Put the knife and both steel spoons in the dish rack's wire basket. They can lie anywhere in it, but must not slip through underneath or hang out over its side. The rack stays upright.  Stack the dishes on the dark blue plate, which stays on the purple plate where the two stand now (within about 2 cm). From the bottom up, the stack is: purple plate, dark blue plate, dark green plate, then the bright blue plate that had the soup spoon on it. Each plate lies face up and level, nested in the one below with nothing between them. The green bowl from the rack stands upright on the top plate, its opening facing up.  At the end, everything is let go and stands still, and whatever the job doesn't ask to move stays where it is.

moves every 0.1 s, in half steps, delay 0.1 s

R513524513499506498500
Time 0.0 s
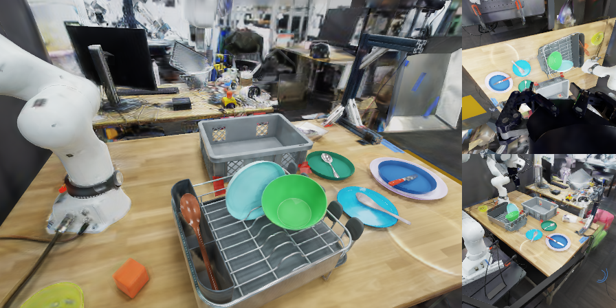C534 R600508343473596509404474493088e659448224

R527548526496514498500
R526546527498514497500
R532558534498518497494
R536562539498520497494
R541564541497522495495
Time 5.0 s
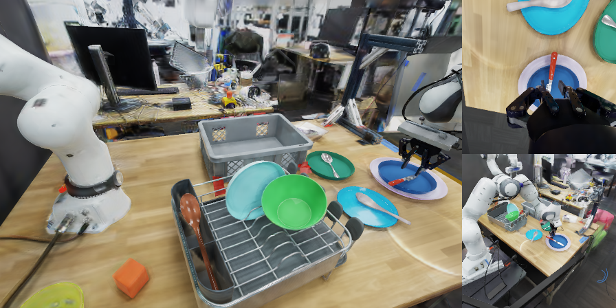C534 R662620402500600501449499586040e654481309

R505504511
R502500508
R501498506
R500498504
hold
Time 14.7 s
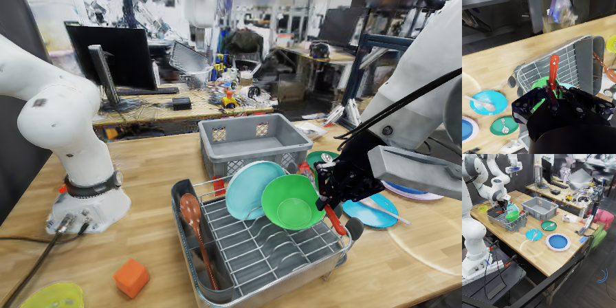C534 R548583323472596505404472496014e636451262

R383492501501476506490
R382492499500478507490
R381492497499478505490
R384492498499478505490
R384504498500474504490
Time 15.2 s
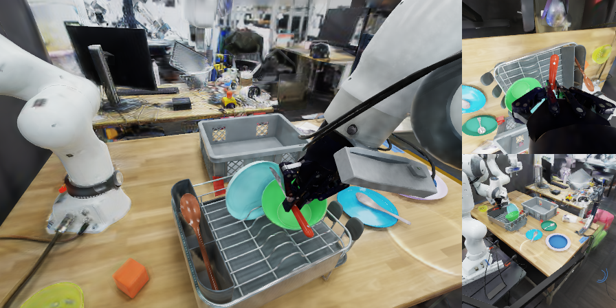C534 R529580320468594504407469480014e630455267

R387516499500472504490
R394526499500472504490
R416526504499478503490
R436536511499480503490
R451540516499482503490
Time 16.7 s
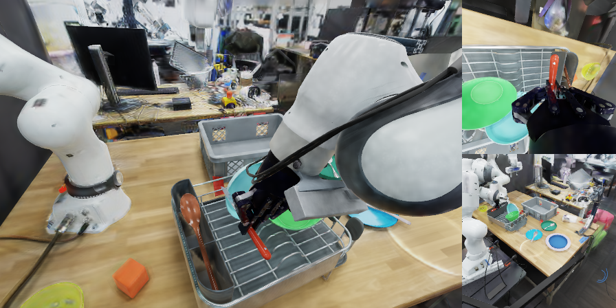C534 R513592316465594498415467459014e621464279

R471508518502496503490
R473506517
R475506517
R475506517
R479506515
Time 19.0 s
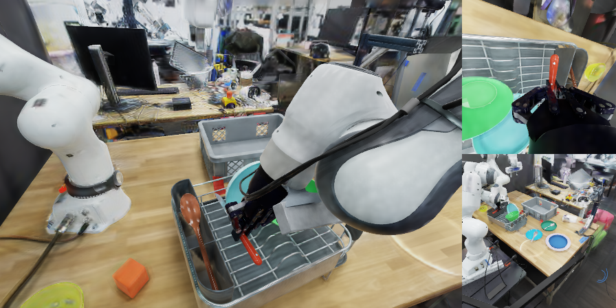C534 R511603318464593498416467457014e615471283

R487566498
R485560502
R485550502
R485546502
R485540502
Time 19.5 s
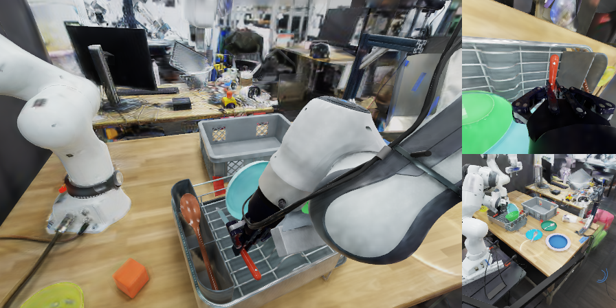C534 R511612318464593498416467457014e611476286

R485536502
R485534502
R487532501
R487534501
R487534501
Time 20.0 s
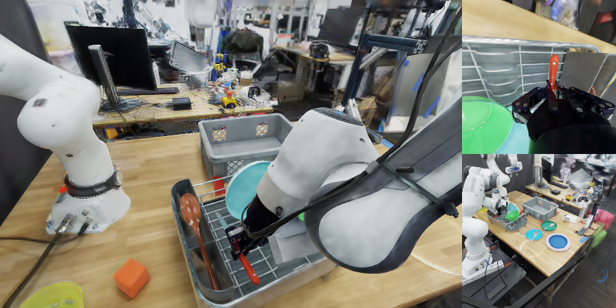C534 R510616318464593498416467457014e609479287

R488530503
R488526503
R489520502
R489516502
R489514502
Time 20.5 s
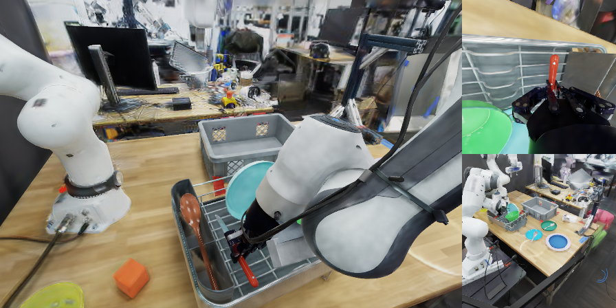C534 R510618318464593498416467457014e608480288

R489514502498500501514
R491514501498500501513
R493512500498500501513
R495506499498500501506
hold
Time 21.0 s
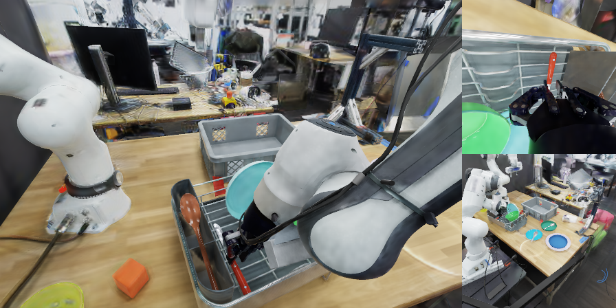C534 R509620318464593498416466458027e608482289

hold
R501496497
R501496497
R502498496
R503498498
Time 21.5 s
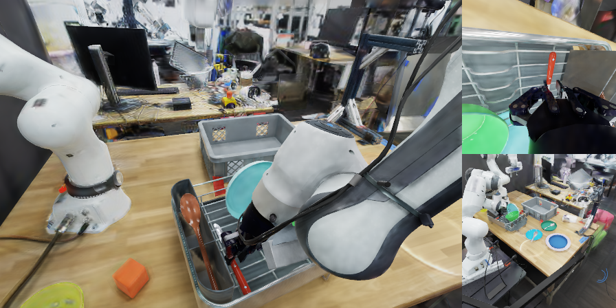C534 R508620318463593498416466457028e607482289

R504498500
R504498500
R504498500
R504498500
R504498500
R503500498
R505500497
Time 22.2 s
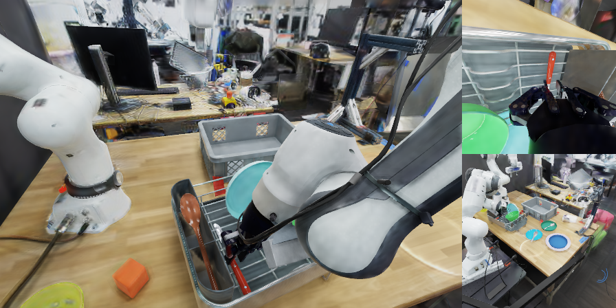C534 R508619318463593498416466457028e608482289

R505500497
R503500498
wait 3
R503466501
R504432500
R511392503
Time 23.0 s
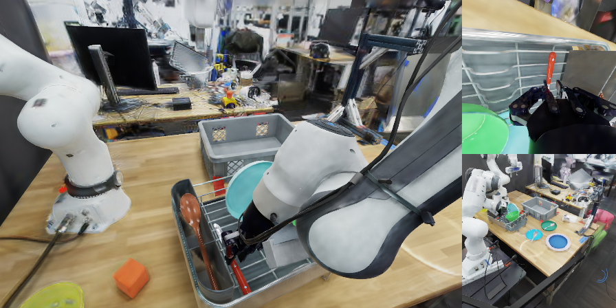C534 R508616318462592498417465457028e611479288

R522366505
R550362516499502494500
R577370526498504492500
R596408535498506489500
R603440538498508489500
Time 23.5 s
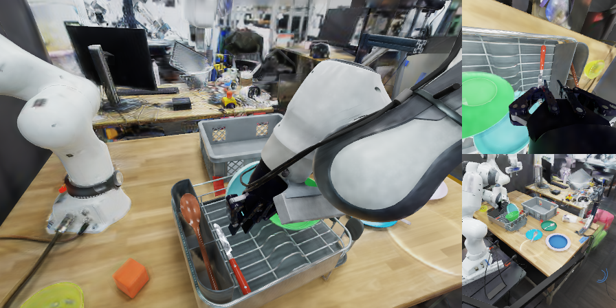C534 R516594325463593499415466459028e620468284

R598466534498508489500
R593480533496508490500
R588482533495508491500
R584482533495508491500
R583478536495508491500
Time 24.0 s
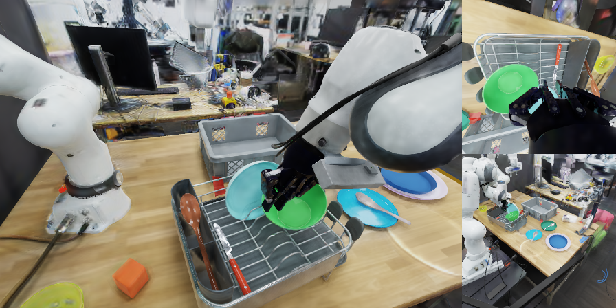C534 R533591333468595500412471463028e629461280

R584476538496508493500
R581476537496508493500
R582478539498508492500
R582480542498508492500
R580482543498508492500
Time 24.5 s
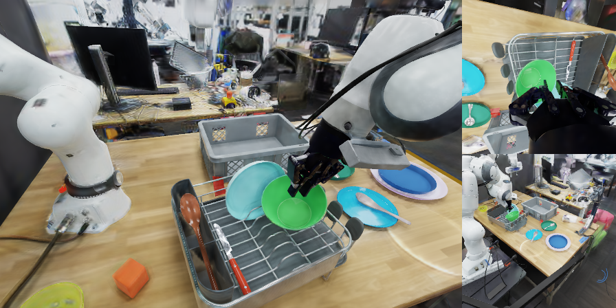C534 R548589342473596501409474468028e634458279

R579486548496508493500
R577490554496510493500
R573492554496510493500
R567496560496508493500
R563500565498508492500
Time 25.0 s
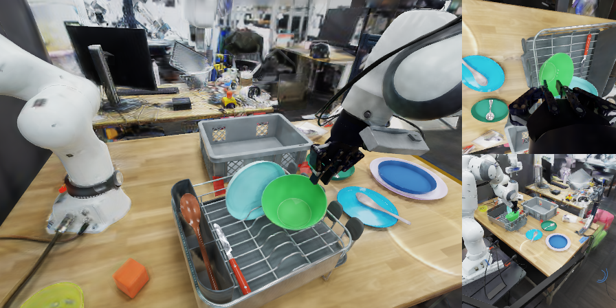C534 R563589352477597501406478473028e638457279

R556500569498508492500
R553508575498508492500
R549516580496506493500
R544524583496506493500
R538532589496506493500
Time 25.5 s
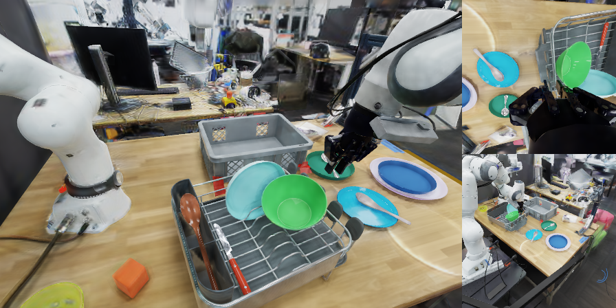C534 R575590364481598502404482479028e640459283

R536538593495508491500
R531540593495508491500
R531542596495508491500
R529544597498508492500
R528544595498510492500
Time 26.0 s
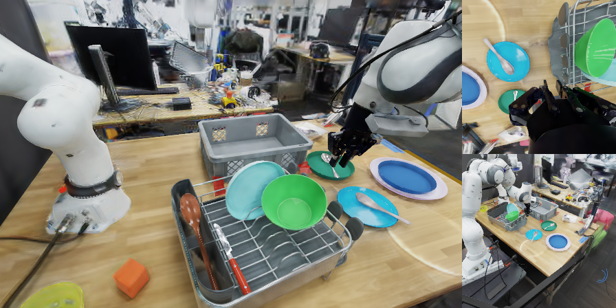C534 R583596379485599502403485482028e640465292

R531544596496510490505
R532544598495510491505
R532544598496510490500
R530544599496512490500
R533546600496512490500
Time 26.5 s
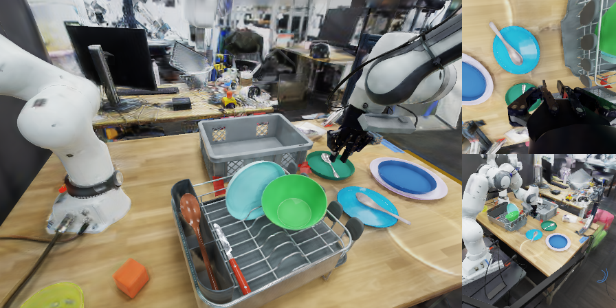C534 R590602392488599501402489486033e639473300

R532546598496512490500
R533546600496512490500
R534548601496512490500
R533546600498512489500
R534548601498512489500
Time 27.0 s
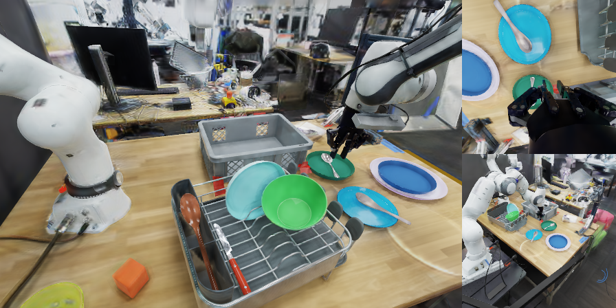C534 R598608406492600501401492491033e639484309

R533548600498512489500
R531546596498512489500
R521538576499510491500
R516534568499510491500
R513530560499510491500
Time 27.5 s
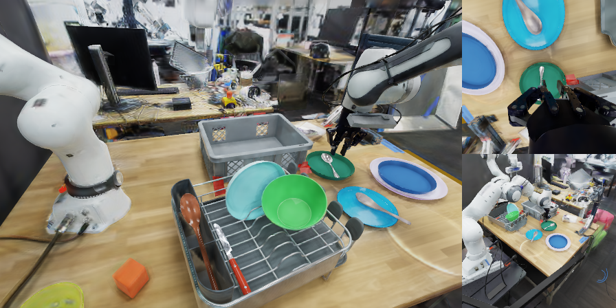C534 R604614419495600500400495495033e639497316

R513526555499510491500
R512524551500508493500
R511522545500508493500
R510520539500506493500
R507518535500506493500
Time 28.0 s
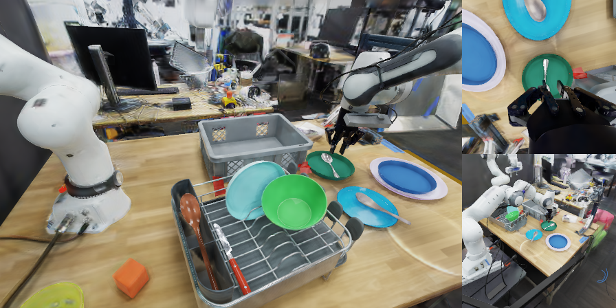C534 R607617426496600500400496497033e639506319

R507518531500506493500
R507518531500506493500
R508516528500506493500
R505514523500506493500
R503512517500506493500
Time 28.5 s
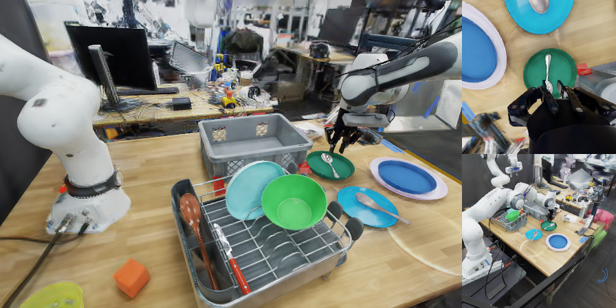C534 R608618429497600500400497498033e639511320

R500510512500504493500
R499508510500504493500
R501508509500504493500
R500508507500504493500
R498506508501504495500
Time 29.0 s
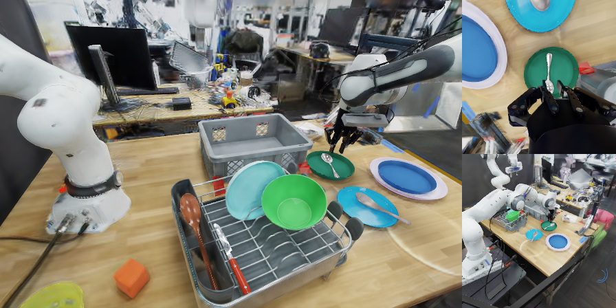C534 R608619430499600499400499499033e638513320

R496502509
R497498507
R499496505
R501496502
hold
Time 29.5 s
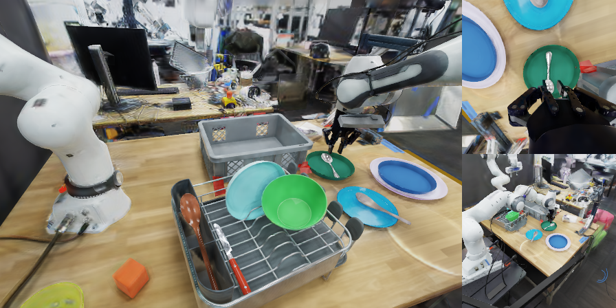C534 R608619431500600500400500500033e637516321

hold
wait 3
R500524493498498501500
R498544489498496501500
R498546489
R498550492501494502500
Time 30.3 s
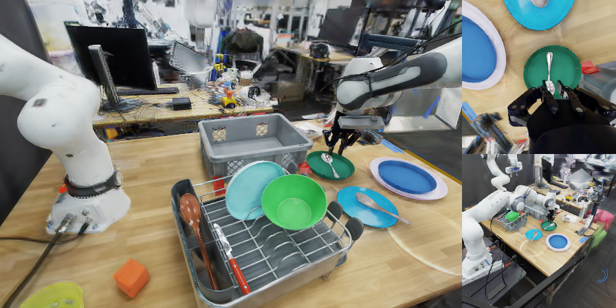C534 R608623429501600498400501500033e637517321

R495546499504494502500
R493540504504492502500
R493536507505492504500
R492530510507492503500
R491526515507494503500
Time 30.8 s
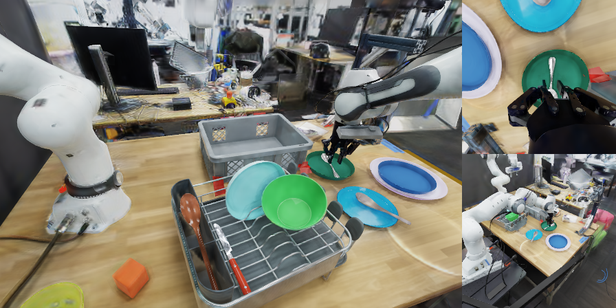C534 R609631427501600497400501499033e637521321

R491522515507494503500
R491520515507494503500
R492520517507494503500
R492520517507494503500
R492516517507494503500
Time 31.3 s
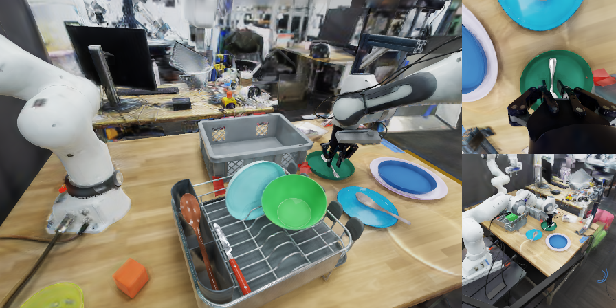C534 R608634427501600497400501499033e637523321

R493512516507494503500
R493506516507494503500
R493504516507494503500
R493502516507494503500
R493502516507494503500
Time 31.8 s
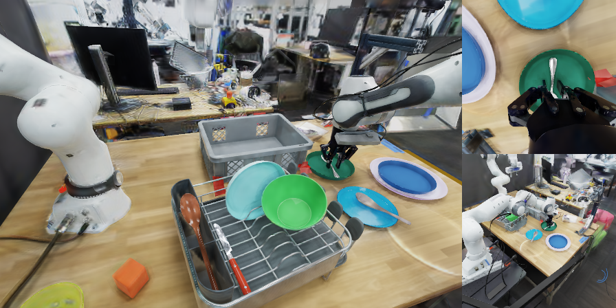C534 R608635427501600497400501499033e637524321

R494504513505496504500
R495504508
R496504505501498502468
R497502502501500502468
R497500499501500502471
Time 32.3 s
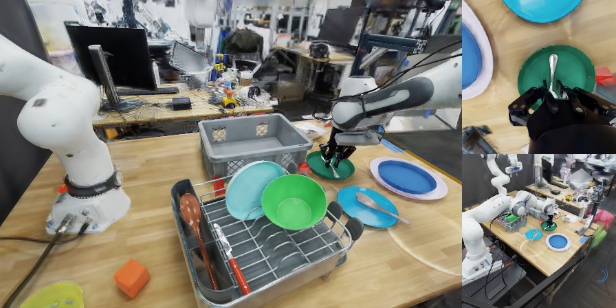C534 R608635429500600500400500497015e637525321

R497498499500500500481
R498498497498500501490
R500498496498500501495
R501498497498500501495
R501498497498500501495
R502498496
R502498496
R502498496
R501498497
R501498497
R500498496
R500498496
